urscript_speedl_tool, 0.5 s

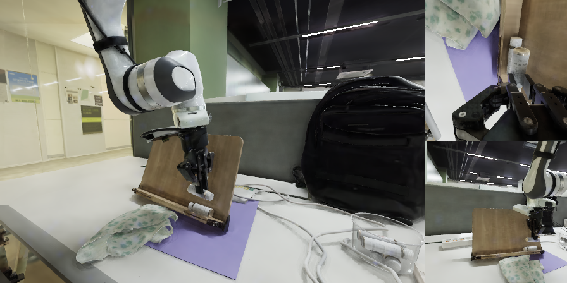R -27 187 457, 15 99 2, 53 -10 84, 20. Camera 303, 0 13 99, 100 -2 0

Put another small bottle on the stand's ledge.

speedl(in_tool([0.106, 0.001, -0.003, -0.05, -0.01, 0.02]), a=5)
rq_move(255)
